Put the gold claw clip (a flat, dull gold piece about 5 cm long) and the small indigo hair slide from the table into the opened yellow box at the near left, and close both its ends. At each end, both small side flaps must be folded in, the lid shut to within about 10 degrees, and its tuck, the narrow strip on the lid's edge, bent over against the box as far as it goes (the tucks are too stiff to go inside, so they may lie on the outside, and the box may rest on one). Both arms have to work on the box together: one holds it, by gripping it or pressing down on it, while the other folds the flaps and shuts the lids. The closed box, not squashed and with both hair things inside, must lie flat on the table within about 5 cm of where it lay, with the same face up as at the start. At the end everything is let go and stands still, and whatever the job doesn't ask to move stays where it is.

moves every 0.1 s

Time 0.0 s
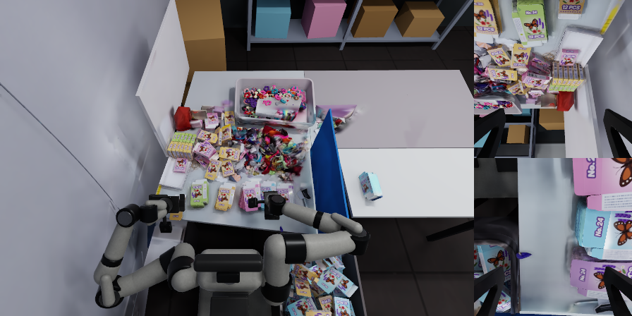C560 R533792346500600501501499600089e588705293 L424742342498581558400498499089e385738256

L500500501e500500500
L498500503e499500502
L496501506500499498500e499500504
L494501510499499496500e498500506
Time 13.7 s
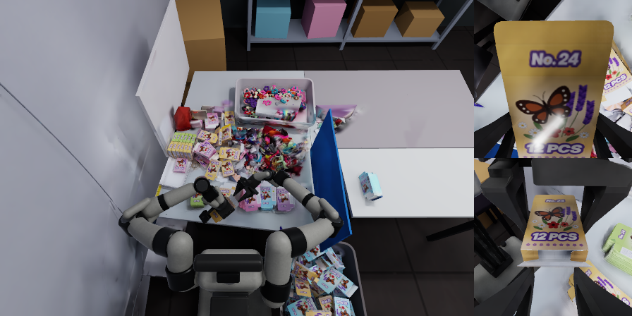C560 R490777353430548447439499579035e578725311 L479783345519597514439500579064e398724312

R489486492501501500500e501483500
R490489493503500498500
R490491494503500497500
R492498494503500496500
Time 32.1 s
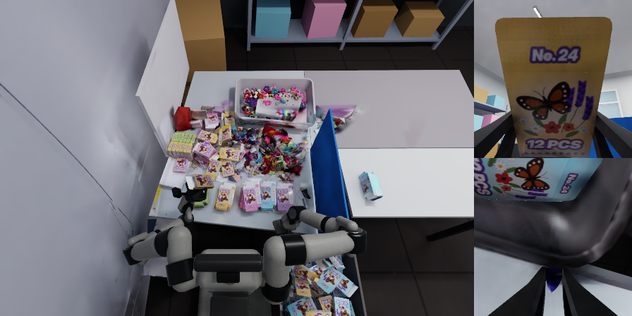C560 R550823329499600499403499478014e587705292 L457749365557421520534501406064e395752290

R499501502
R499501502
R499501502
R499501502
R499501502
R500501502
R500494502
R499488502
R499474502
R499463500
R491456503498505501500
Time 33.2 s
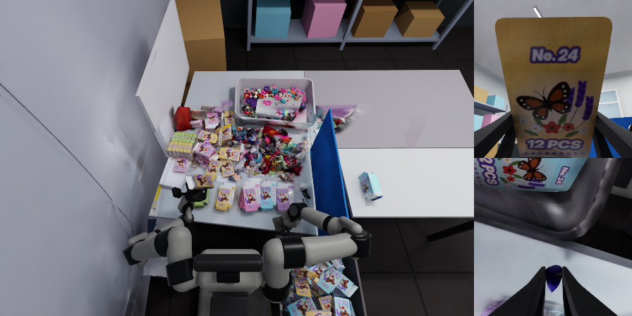C560 R549815330498600500403498477014e587701290 L457749365557421520534501406064e395752290

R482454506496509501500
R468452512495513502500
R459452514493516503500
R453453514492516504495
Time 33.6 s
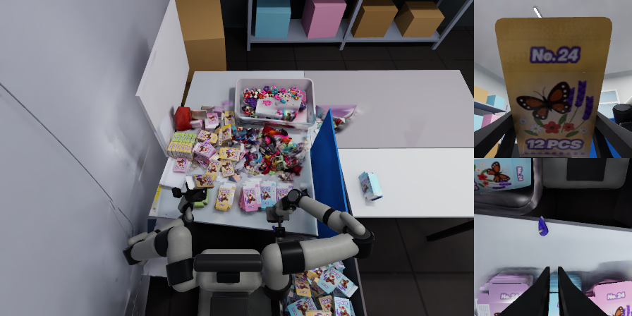C560 R535794334493599490400493501004e585694289 L457749365557421520534501406064e395752290

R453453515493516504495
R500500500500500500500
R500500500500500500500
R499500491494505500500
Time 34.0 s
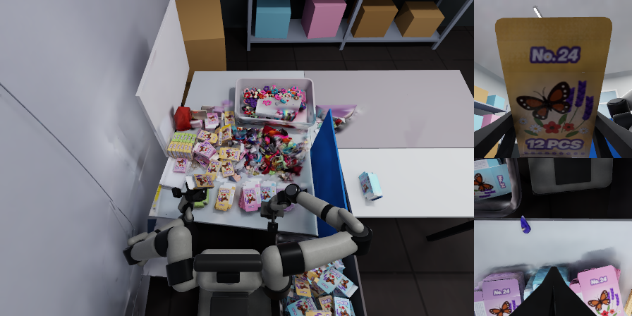C560 R529789335490599487401491510000e584693291 L457749365557421520534501406064e395752290

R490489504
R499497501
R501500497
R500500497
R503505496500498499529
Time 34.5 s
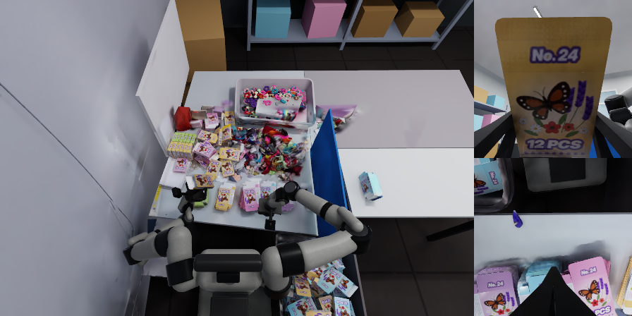C560 R527787337489599488401490510004e584692292 L457749365557421520534501406064e395752290

R505510495501496499529
R510520495503492498521
R514528493504488498500
R516533490504486497500
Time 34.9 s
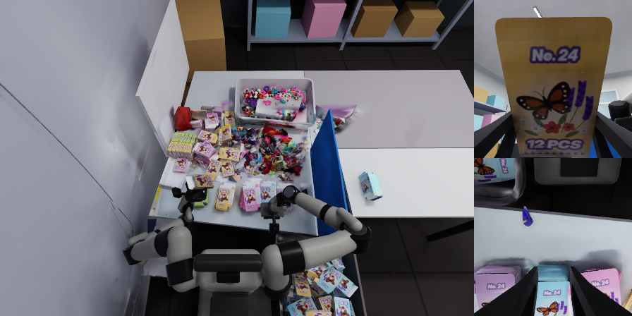C560 R532795336494600493400494497028e585695292 L457749365557421520534501406064e395752290

R517534490505486497500
R516532491505487497500
R515530491504488498500
R511522494503491499500
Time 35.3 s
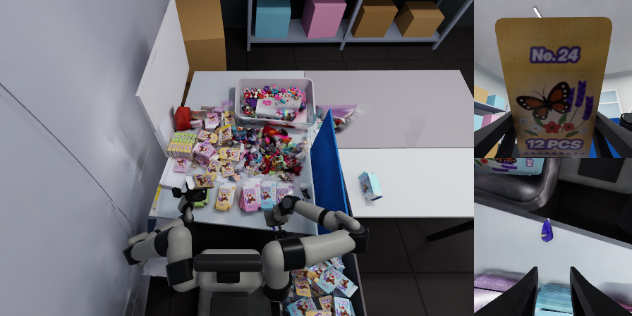C560 R538808333499600499402498478028e585699293 L457749365557421520534501406064e395752290

R508515496502494499500
R504507499501497499500
R502503500
R502501500
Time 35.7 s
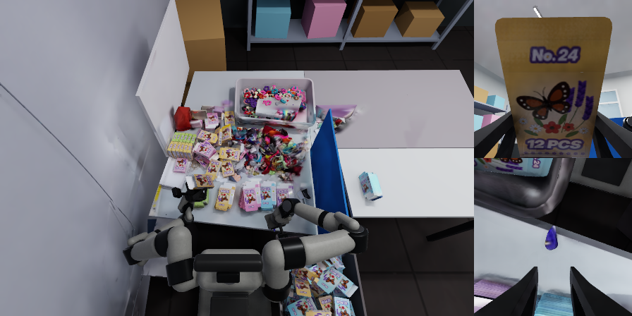C560 R540810332499600500403499475028e586701293 L457749365557421520534501406064e395752290

R502501500
hold
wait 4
R500505500
R500510500
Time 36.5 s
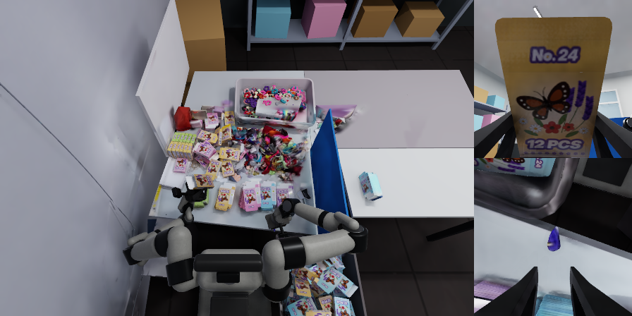C560 R540812333500600500403500475028e586701294 L457749365557421520534501406064e395752290

R500519499
R500524499500501500500
R500523499
R498520499
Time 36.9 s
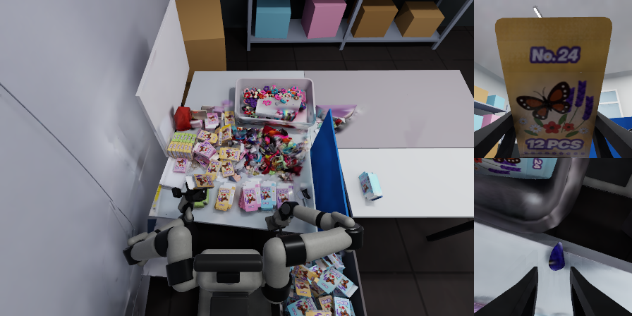C560 R541820332500600500403500476028e585706296 L457749365557421520534501406064e395752290

R498513500
R498508500
R499505501
R499505501
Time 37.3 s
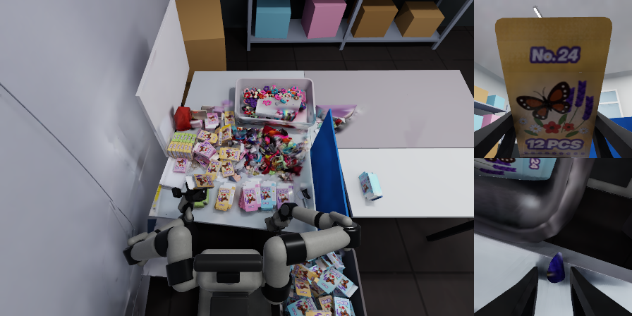C560 R541823332500600500403500475028e585709298 L457749365557421520534501406064e395752290

R499504501
R499504501
R499504501
R499504501
R499504501
R499504501
R499504501
R499504501
R499504501
R499504501
R499504501
R499504501
R499504501
R499504501
R499504501
R499503502500500500494
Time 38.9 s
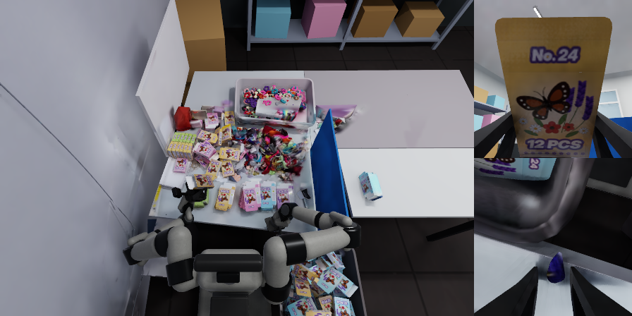C560 R541823332500600500403500475027e585709298 L457749365557421520534501406064e395752290

R499503502500500500494
R499503502500501500488
R499501501501501500488
R499501500500501500489
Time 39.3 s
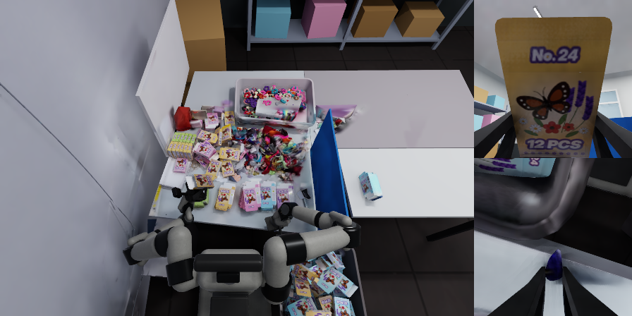C560 R541823333500600500403500476015e585709298 L457749365557421520534501406064e395752290

R499501499500500500492
R498501499500500500495
R499501499500500500495
R498501499500500500504
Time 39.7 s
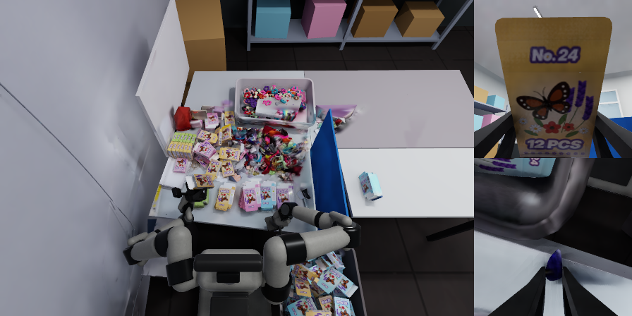C560 R541823333500600500403500476015e585709298 L457749365557421520534501406064e395752290

R499501499
R498501499
R498501499
R498501499
R498501499
R498501499
R498498499
R498496499
R498492501
R497489503
R497489505
R497491506
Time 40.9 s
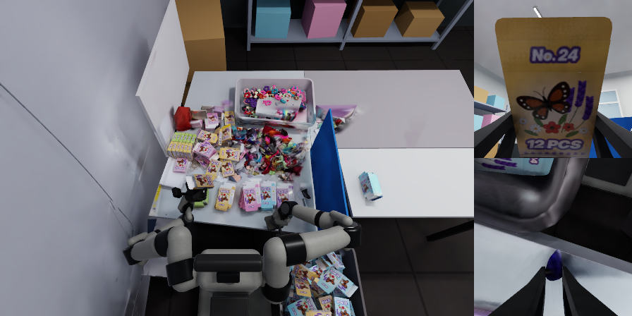C560 R540821333500600500403500475015e585707298 L457749365557421520534501406064e395752290

R497493505
R498495504
R498497502
R498497501
R498497501
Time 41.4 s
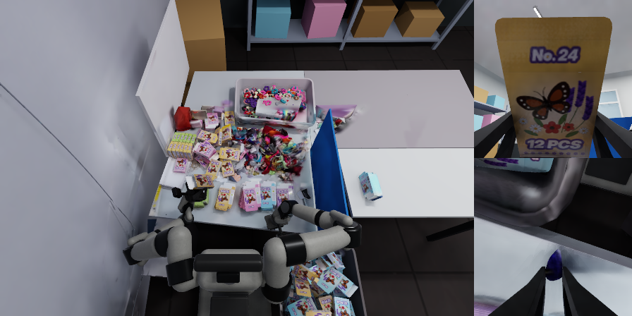C560 R540820334500600500403500476015e585707298 L457749365557421520534501406064e395752290

R498497501
R498498502
R499499501
hold
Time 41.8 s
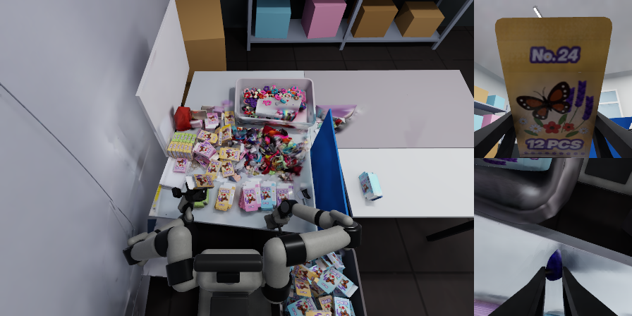C560 R540820335500600500403500476015e585706298 L457749365557421520534501406064e395752290

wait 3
R500494500
R500488500
R500476501
R502468501
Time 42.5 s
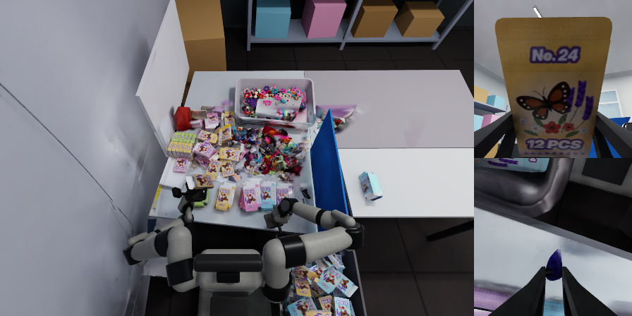C560 R539813334499600499403499475015e585703296 L457749365557421520534501406064e395752290

R494461504499504501500
R487458507497508502500
R474456512496513503500
R465456513494517503500
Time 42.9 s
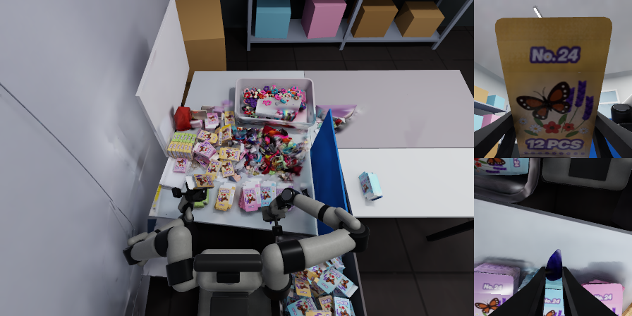C560 R531796336496600493401495491015e584695294 L457749365557421520534501406064e395752290

R460456515493518504500
R459456516493518504500
R461456517494519504500
R461457516493519503500
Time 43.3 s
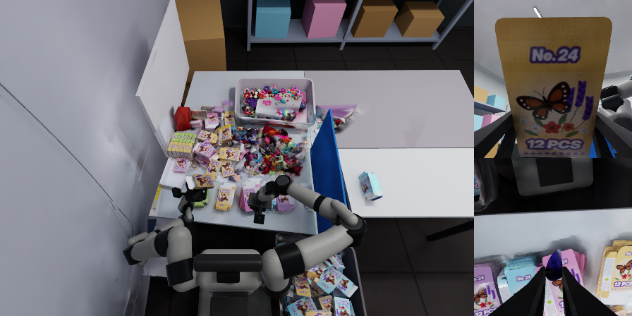C560 R514777341486598484402489518015e580691298 L457749365557421520534501406064e395752290

R460457516493519503500
R459457515493519504500
R460457515493519504500
R460457515492519504500
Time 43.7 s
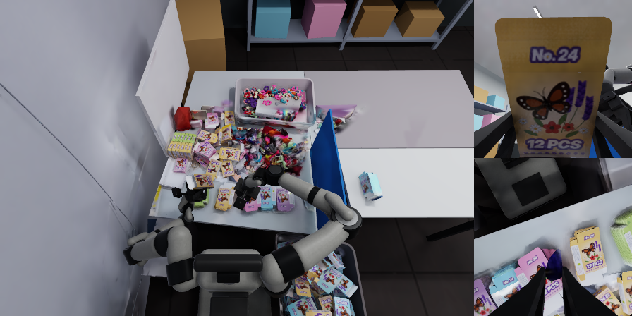C560 R496758347474594478412487546015e576686302 L457749365557421520534501406064e395752290

R460457515492519504500
R460457515493519504500
R458459515493520503500
R456460516492520503500
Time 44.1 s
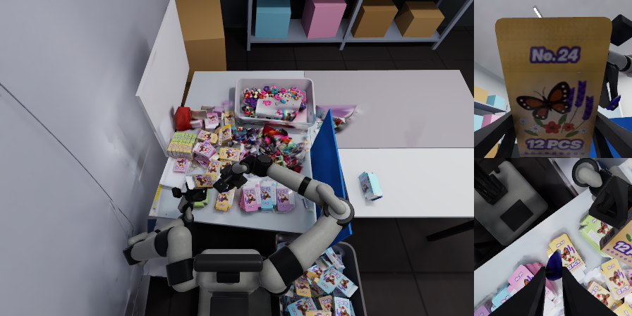C560 R479741352462589476430489570015e568682308 L457749365557421520534501406064e395752290

R452468517492520504500e475498524
R448474519492521505500e471502527
R446483518491521506500
R447487518491520505500
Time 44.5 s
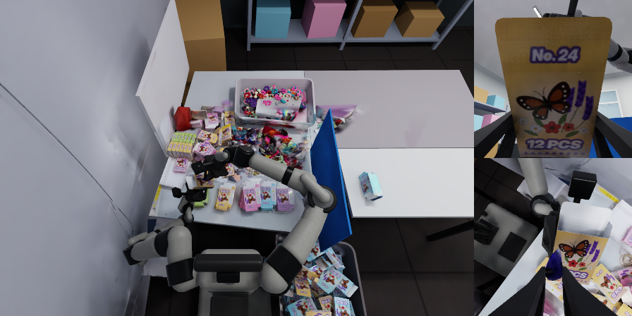C560 R459730359449583478455496589015e557682317 L457749365557421520534501406064e395752290

R460491514494515503500
R472494510496510502500
R488498507498505501500
R497499506
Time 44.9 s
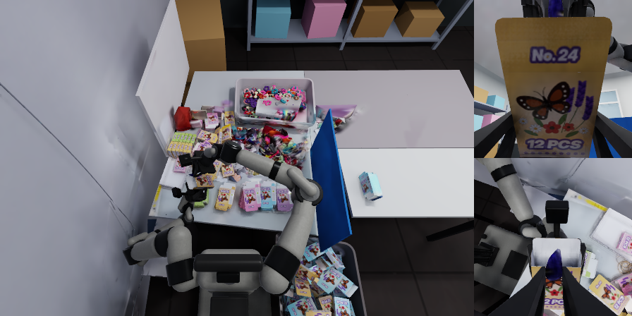C560 R449727362445581479464500593015e549683322 L457749365557421520534501406064e395752290

R501501504
R502501505
R501501504
R501501504
R501501504
R501501503
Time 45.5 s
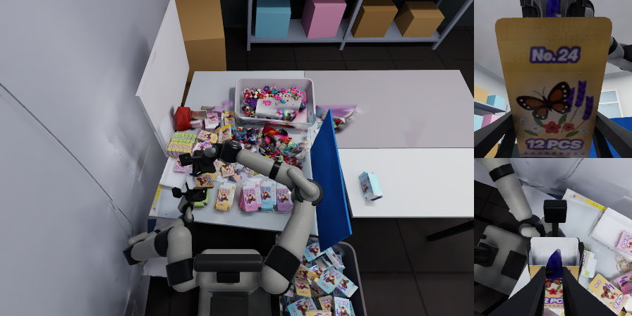C560 R449727362445581480465500594015e549683322 L457749365557421520534501406064e395752290

R501501502
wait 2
R497504499
R494508498
R488515494500501501500
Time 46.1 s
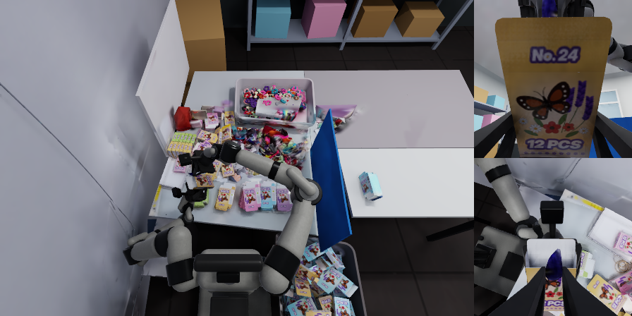C560 R448728363444581481466499594015e549683322 L457749365557421520534501406064e395752290

R484521492
R484523489
R485520489
R492516493
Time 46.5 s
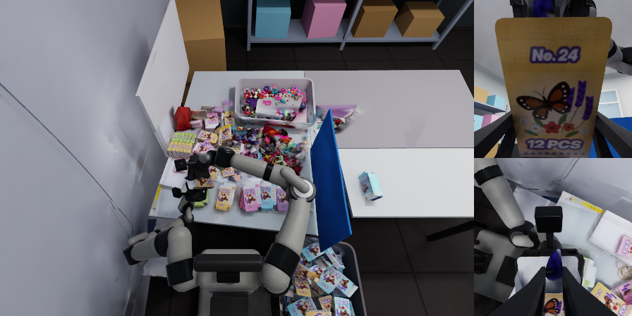C560 R442736361443580482468498595015e546687326 L457749365557421520534501406064e395752290

R497515495
R503513498
R506511500
R506507501
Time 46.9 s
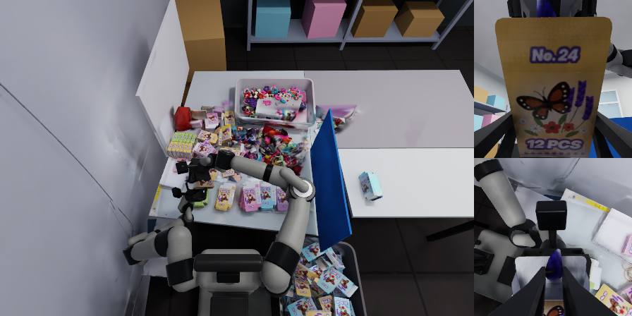C560 R443741361443580481467500595015e546689326 L457749365557421520534501406064e395752290

R506505501
R503503499
R501502498
R500501497
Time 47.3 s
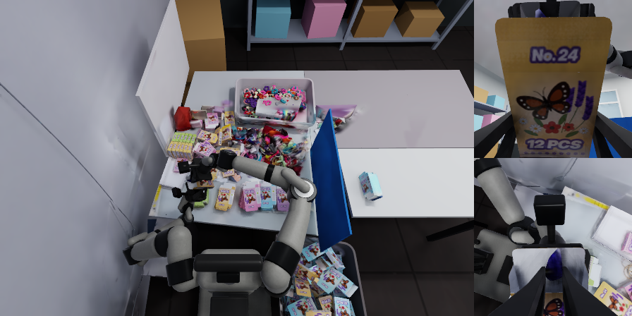C560 R444742362443580481468499595015e547690326 L457749365557421520534501406064e395752290

R500502497
R500501498
hold
hold
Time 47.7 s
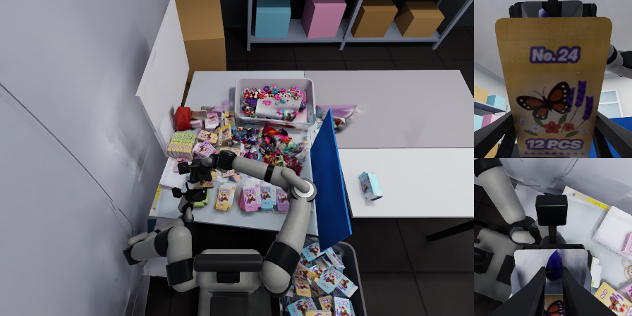C560 R444742361443580481467499594015e547690326 L457749365557421520534501406064e395752290

R500500500500500500514
R500500500500500500509
R500500500500500500505
hold
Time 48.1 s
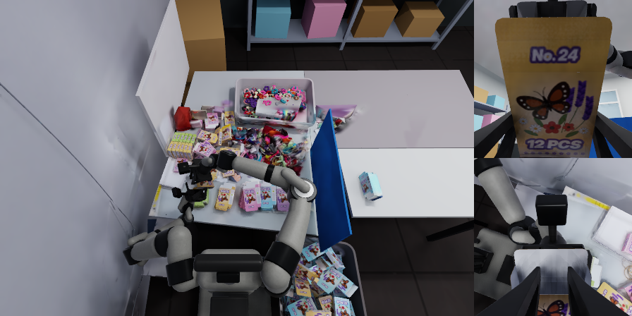C560 R444742361443580481467499594024e547690326 L457749365557421520534501406064e395752290

hold
hold
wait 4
R501496501
R502491501
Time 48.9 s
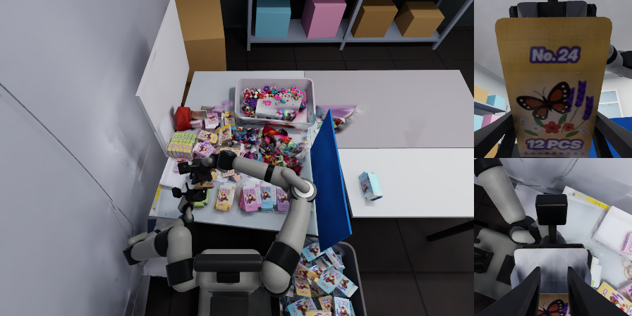C560 R445742361443580481467499594024e548689326 L457749365557421520534501406064e395752290

R509484502
R513477505
R525482510
R534491512
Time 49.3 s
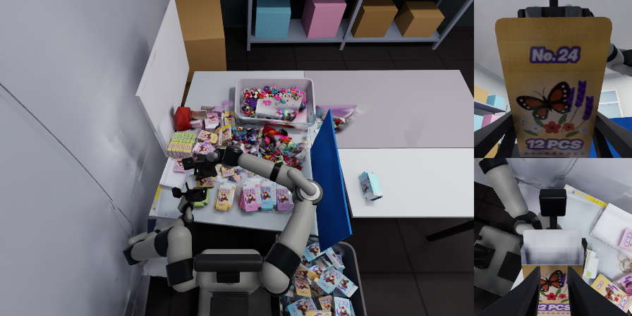C560 R452735364444580481466499594024e552687323 L457749365557421520534501406064e395752290

R546507517499502500500
R552520520499503499500
R554535521497510497500
R551540523496515495500
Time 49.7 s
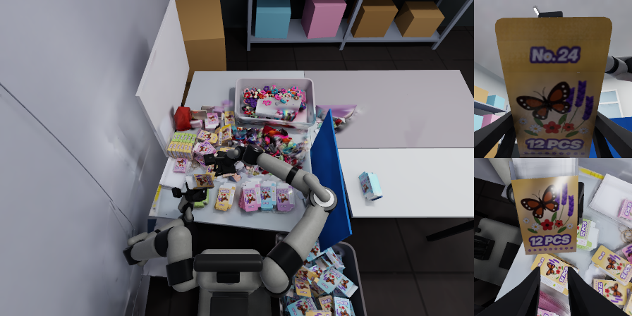C560 R471744371444581484474501597024e562689318 L457749365557421520534501406064e395752290

R545541527496523492500
R542542530496529490500
R540543529495531491500e503518506
R540545528494532491500e500523510
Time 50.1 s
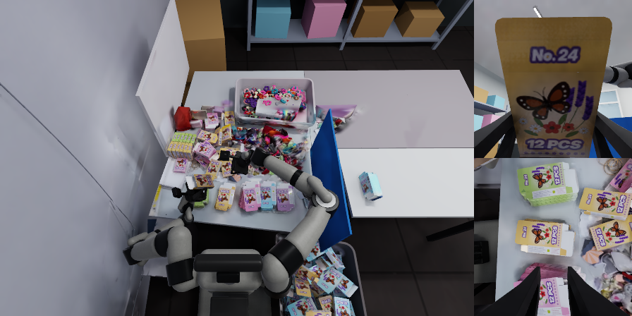C560 R490762384453588501515506599024e564694318 L457749365557421520534501406064e395752290

R538546528493532491500
R534544527493531491500
R530543527494531491500
R529546525494531490500
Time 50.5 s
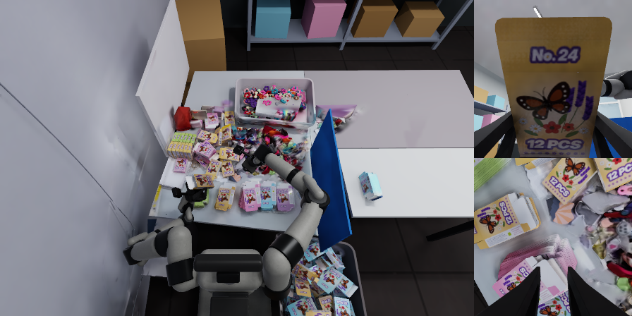C560 R506779397471595513559507581024e560705325 L457749365557421520534501406064e395752290

R528548524493530491500
R526549523493530491500
R522548521494528492500
R517548516494525493500
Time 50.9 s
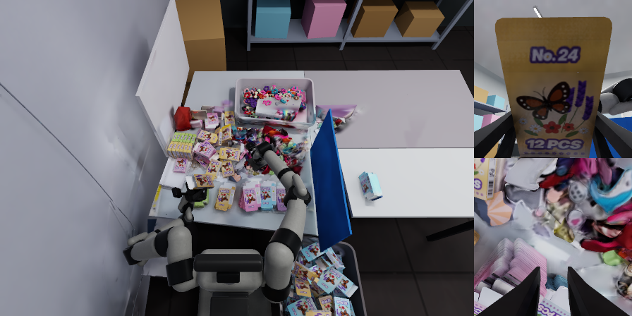C560 R519796407488598516586502552024e550717331 L457749365557421520534501406064e395752290

R509543510495517496500
R503538505497510497500
R495527502498505500500
R491518498
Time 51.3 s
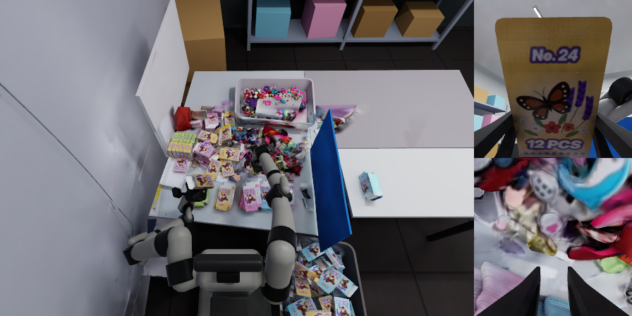C560 R524811411498599513594498535024e534722336 L457749365557421520534501406064e395752290

R492508498
R496503499
R499501499
R499502498
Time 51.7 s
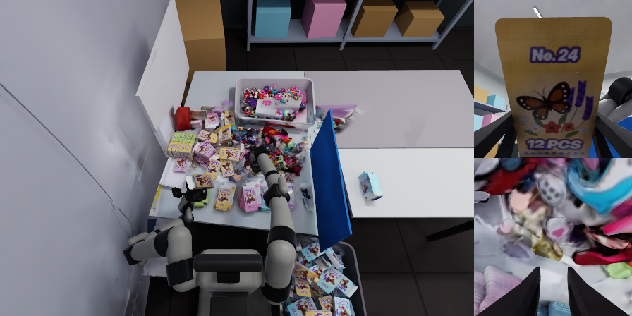C560 R523812411497599513594498535024e532723336 L457749365557421520534501406064e395752290

R498502498
R498502498
R498501498
hold
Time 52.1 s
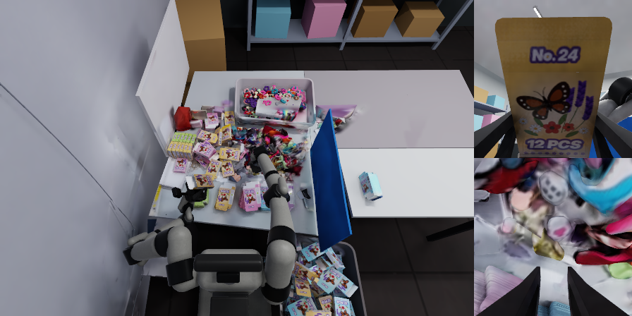C560 R522813410496599512594499535024e532723336 L457749365557421520534501406064e395752290

hold
hold
hold
R500503500500499500522
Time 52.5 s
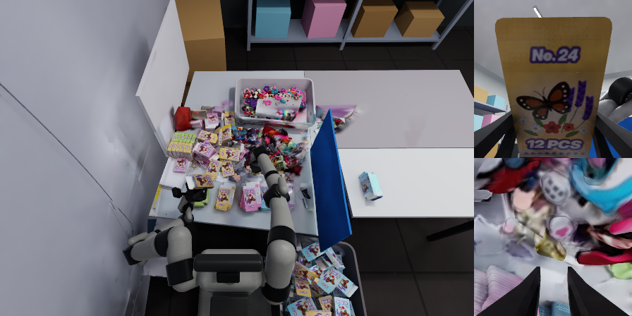C560 R522813410496599512594500535028e531723336 L457749365557421520534501406064e395752290

R499507500500499500522
R499514500500500500513
R497520499
R496520498
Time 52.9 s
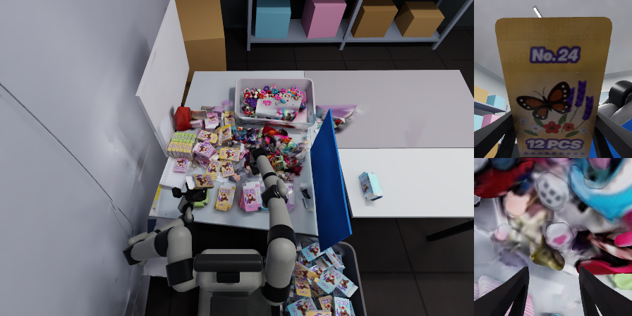C560 R522818411496599513594499535044e530726336 L457749365557421520534501406064e395752290

R495518497499499500500
R496511498
R496506499
R499504500
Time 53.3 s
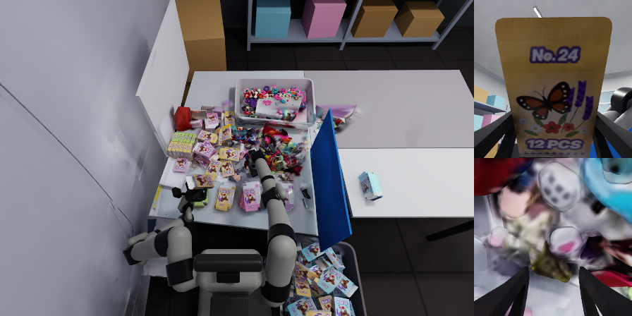C560 R522822410496599512594499535044e529731336 L457749365557421520534501406064e395752290

R499504500
R499506499
R500507499
R500508498
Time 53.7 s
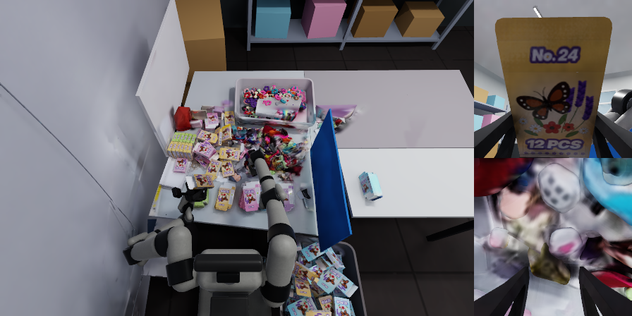C560 R522822411496599513594499535044e529732336 L457749365557421520534501406064e395752290

R500508497
R499508497
R499507497
R499507496
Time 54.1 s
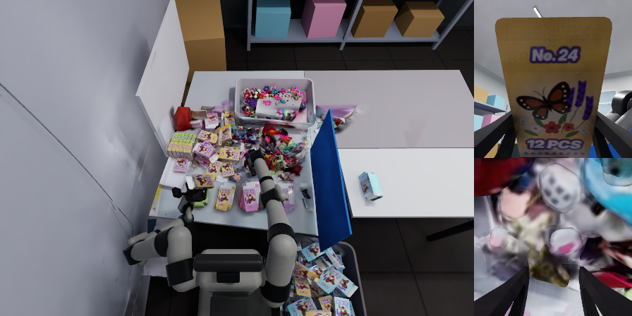C560 R521822412497599513594498535044e529733336 L457749365557421520534501406064e395752290

R499507496
R500507496
R499507496
R499507496
R499507496
R499507496
R499507496
R499507496
R499507496
R499507496
R499503496
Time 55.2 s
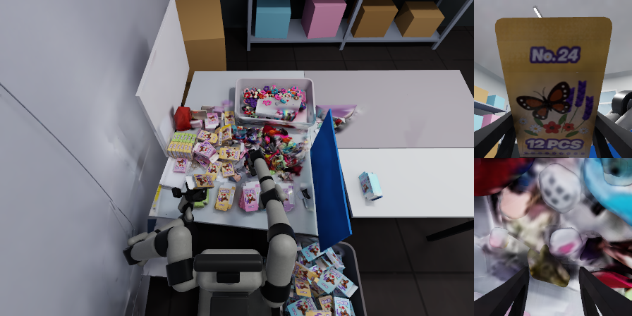C560 R521822412497599513594498535044e529733336 L457749365557421520534501406064e395752290

R499499495
R498499495
R501498498
R503500501
